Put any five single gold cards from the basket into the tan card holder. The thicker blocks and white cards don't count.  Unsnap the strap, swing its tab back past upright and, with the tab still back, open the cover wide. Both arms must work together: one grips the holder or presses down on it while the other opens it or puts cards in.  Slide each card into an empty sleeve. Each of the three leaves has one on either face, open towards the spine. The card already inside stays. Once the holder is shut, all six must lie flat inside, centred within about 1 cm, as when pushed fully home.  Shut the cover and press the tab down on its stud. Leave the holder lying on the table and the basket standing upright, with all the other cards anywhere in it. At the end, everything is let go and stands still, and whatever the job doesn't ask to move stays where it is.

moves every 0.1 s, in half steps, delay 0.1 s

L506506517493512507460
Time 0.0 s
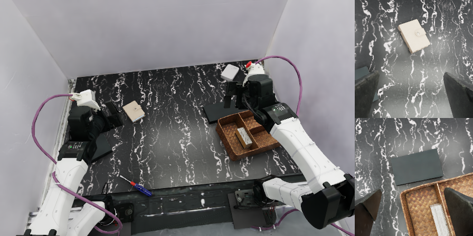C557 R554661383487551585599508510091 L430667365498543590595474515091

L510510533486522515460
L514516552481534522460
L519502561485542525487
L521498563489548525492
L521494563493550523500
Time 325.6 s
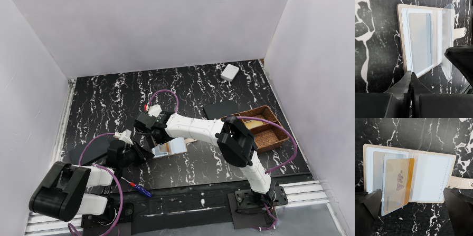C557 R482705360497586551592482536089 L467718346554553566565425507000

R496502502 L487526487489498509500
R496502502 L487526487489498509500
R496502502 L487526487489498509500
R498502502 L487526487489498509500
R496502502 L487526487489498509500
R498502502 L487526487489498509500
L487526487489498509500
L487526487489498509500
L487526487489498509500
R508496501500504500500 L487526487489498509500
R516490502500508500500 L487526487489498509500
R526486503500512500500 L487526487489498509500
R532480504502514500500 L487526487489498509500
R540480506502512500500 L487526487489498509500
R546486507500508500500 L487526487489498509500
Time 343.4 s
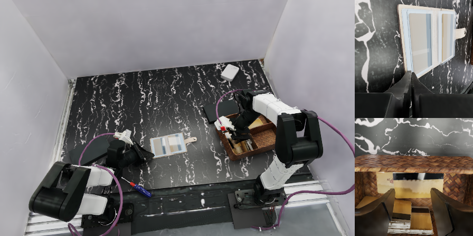C557 R556710361455588482464501593052 L467718346553553566566425507000

R500528518 L488526485489498509500
R498526516 L488526485489498509500
R500528514 L488526485489498509500
R501530512 L488526485489498509500
R499528512 L488526485489498509500
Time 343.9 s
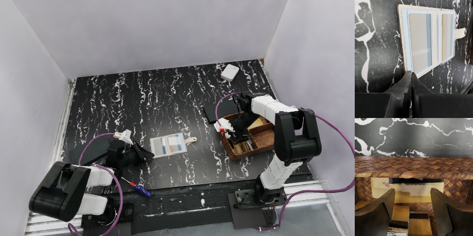C557 R556714361455588483464500593052 L467718346553553566566425507000

R499520512 L488526485489498509500
R499514512 L488526485489498509500
R499512510 L490526485489498509500
R499510510 L488526485489498509500
R499510508 L488526485489498509500
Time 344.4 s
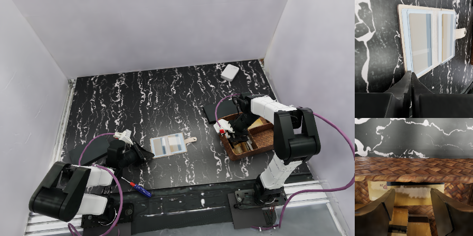C557 R556715362455588483464500593052 L467718346553553566566425507000

R499510506 L488526485489498509500
R502506504 L490526485489498509500
L488526485489498509500
L488526485489498509500
L488526485489498509500
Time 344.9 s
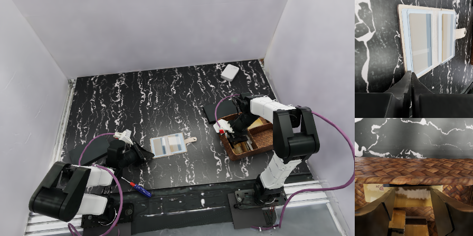C557 R556717363455588484464499593052 L467718346553553566566425507000

L490526485489498509500
L488526485489498509500
L488526485489498509500
R500506500 L488526485489498509500
R500512500 L488526485489498509500
R500518500 L488526485489498509500
R500520500 L490526485489498509500
R500512502 L488526485489498509500
R500510500 L488526485489498509500
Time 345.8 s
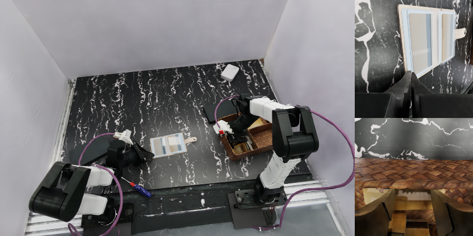C557 R556718362455588483464500593052 L467718346553553566566425507000

R500510498 L488526485489498509500
R500510498 L488526485489498509500
R500510498 L488526485489498509500
R500510498 L488526485489498509500
R500508498 L488526485489498509500
R500508500 L490526485489498509500
R500508498 L490526485489498509500
R500508498 L488526485489498509500
R500508500 L488526485489498509500
R500508498 L488526485489498509500
R500508498 L490526485489498509500
R492508495 L490526485489498509500
R485510492 L488526485489498509500
R477510489 L488526485489498509500
R471510487 L490526485489498509500
R475510487 L490526485489498509500
R481510490 L488526485489498509500
R491502491 L488526485489498509500
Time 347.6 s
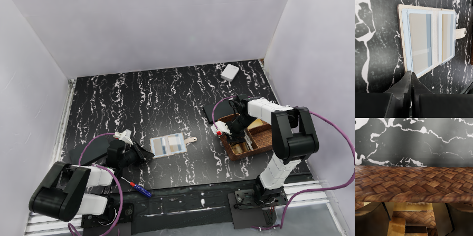C557 R553718362455588484464499593052 L467718346553553566566425507000

R493492493 L488526485489498509500
R495484493 L490526485489498509500
R497476494 L490526485489498509500
R502474500500498500539 L488526485489498509500
R508472501500498500539 L488526485489498509500
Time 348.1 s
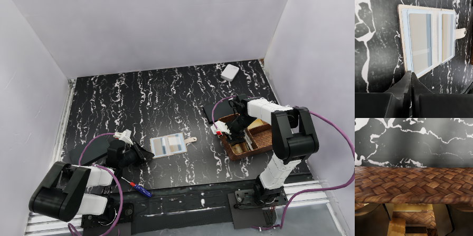C557 R553718362455588484465499594057 L467718346553553566566425507000

R512472501498498500529 L490526485489498509500
R515470510 L490526485489498509500
R516468516 L490526485489498509500
R520470518 L488526485489498507500
R517474514 L488526485489498507500
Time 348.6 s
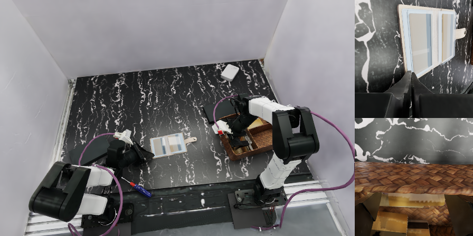C557 R555717362455588482464500593090 L467718346553553566566425507000

R511478509 L490526485489498509500
R505482507 L490526485489498509500
R503482506 L490526485489498509500
R503482508 L488526485489498509500
R503484508 L488526485489498507500
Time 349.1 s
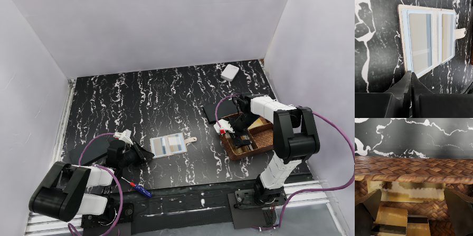C557 R556716362455588482463500593090 L467718346553553566566425507000

R503486508 L488526485489498509500
R504490504 L490526485489498509500
R504494500 L490526485489498509500
L490526485489498507500
L488526485489498509500
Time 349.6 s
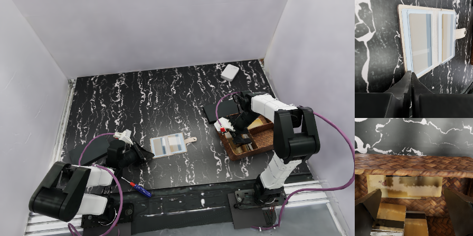C557 R556714363455588482463500593090 L467718346553553566566425507000

L488526485489498509500
L490526485489498509500
L490526485489498507500
L488526485489498509500
L488526485489498509500
L490526485489498509500
L490526485489498507500
R504506504504502496500 L490526485489498507500
R505512507507502495500 L490526485489498509500
R507516509507502493500 L490526485489498509500
R507522507507502491500 L488526485489498509500
R508526501505502490500 L488526485489498509500
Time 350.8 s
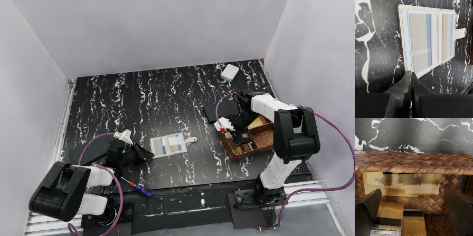C557 R557714364457589484463498593090 L467718346553553566566425507000

R508530499503504490500 L490526485489498507500
R507526495503504492500 L490526485489498507500
R505520494501504494500 L490526485489498507500
R501518492 L490526485489498509500
R499514492 L490526485489498509500
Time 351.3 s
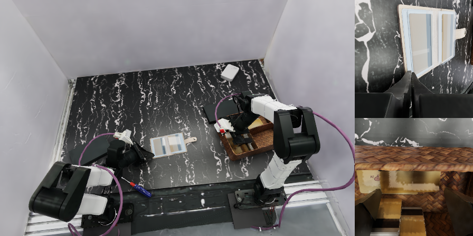C557 R559716365460591487464497593090 L467718346553553566566425507000

R499514490 L490526485489498507500
R499514490 L488526485489498509500
R497512490 L490526485489498507500
R499508494 L490526485489498507500
R498504498 L490526485489498507500
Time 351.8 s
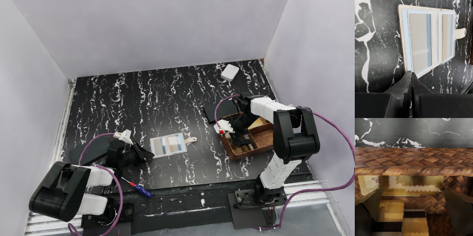C557 R559718364461591487465498594090 L467718346553553566566425507000

L490526485489498509500
L490526485489498509500
L490526485489498507500
L488526485487498507500
L490526485487498507500
R500504498 L490526485489498509500
R500508498 L490526485489498507500
R498512498 L490526485487498509500
R500516500498498500500 L490526485487498507500
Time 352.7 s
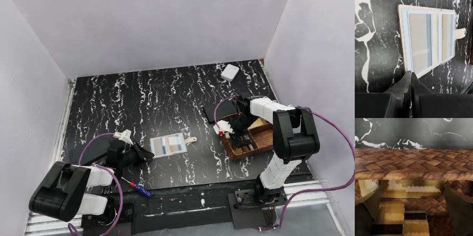C557 R559718364461591487465498594090 L467718346553553566566425507000

R500512502 L490526485489498507500
R500512502 L490526485489498509500
R500512502 L490526485489498507500
R500512502 L490526485489498507500
R500512502 L490526485489498509500
R500512502 L490526485489498509500
R500512502 L490526485489498507500
R500510502 L488526485487498507500
R500510502 L490526485487498509500
R500510502 L490526485489498509500
R500510502 L490526485489498507500
R500510502 L490526485489498507500
R500510502 L490526485489498507500
R500510502498500500490 L490526485489498507500
R500510502498500500490 L490526485487498507500
R500510502500500500492 L490526485487498507500
R497508506 L490526485489498509500
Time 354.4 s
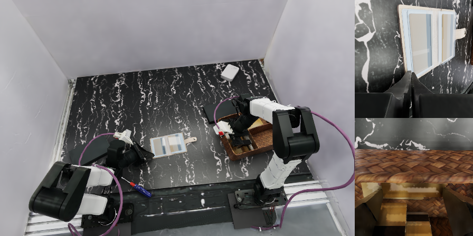C557 R559719363461591486465500594085 L467718347553553566566425507000

R497508506 L490526485489498507500
R497508506 L490526485487498507500
R497508506500498502506 L490526485487498507500
R497508506 L490526485487498507500
R497508506 L490526485489498509500
R497508506 L490526485489498507500
R497508506 L490526485487498507500
R497508506 L490526485489498507500
R497508506 L490526485487498507500
R497508506 L490526485487498507500
R497508506 L490526485487498507500
R497508506 L490526485489498507500
R497508506 L490526485489498507500
R497508506 L490526485487498507500
R497508506 L490526485487498507500
R498500502 L490526485487498507500
R498494500 L490526485487498507500
R498480498 L490526485487498507500
R500468496 L490526485487498507500
R500450498 L490526485489498507500
R502432502 L490526485487498507500
R502414504 L490526485487498507500
R504406504 L490526485487498507500
R506398499 L490526485489498507500
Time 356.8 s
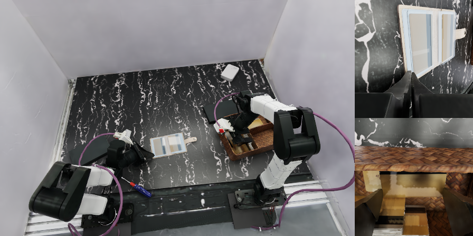C557 R559712365461591486464499593085 L467718347553553566566425507000

R509396493 L490526485487498507500
R509390491 L490526485487498507500
R509386487 L490526485487498507500
R510412483 L490526485487498507500
R510438479 L490526485487498507500
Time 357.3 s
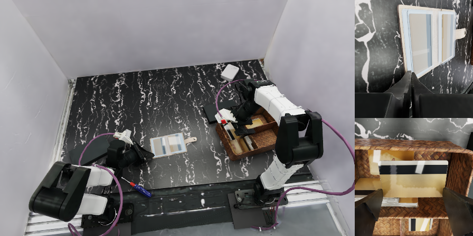C557 R558699367461591487463498593085 L467718347553553566566425507000

R511464477 L490526485487498507500
R508472483 L490526485489498507500
R507472491 L490526485487498507500
R507472493 L490526485489498507500
R506472497 L490526485487498507500
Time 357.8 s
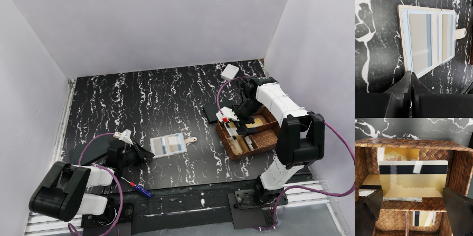C557 R559695364462591484463501593085 L467718347553553566566425507000

R502478498 L490526485487498507500
R500488500 L490526485487498507500
L490526485487498507500
R498504500 L490526485487498507500
R498504502 L490526485487498507500
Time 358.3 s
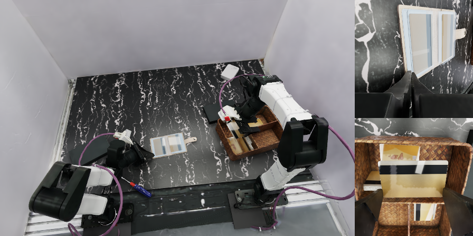C557 R560692364461591486464499593085 L467718347553553566566425507000

R498504502 L490526485489498507500
R498504502 L490526485489498507500
R498504502 L490526485489498507500
R498504502 L490526485487498507500
R498504502 L490526485487498507500
R498504502 L490526485487498507500
R498504502 L490526485487498507500
R470502515499502494500 L490526485487498507500
R445502526495502487500 L490526485487498507500
R423500538494504481500 L490526485487498507500
R414504535497506475500 L490526485487498507500
R420506529499510472500 L490526485489498507500
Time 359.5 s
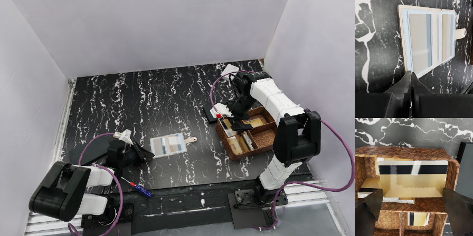C557 R551692367464592483462502592085 L467718347553553566566425507000

R427508522499512472500 L490526485487498507500
R425510520503514472500 L490526485487498507500
R424514516503514474500 L490526485487498507500
R424518510505514474500 L490526483487498507500
R421518507509514477500 L490526485487498507500
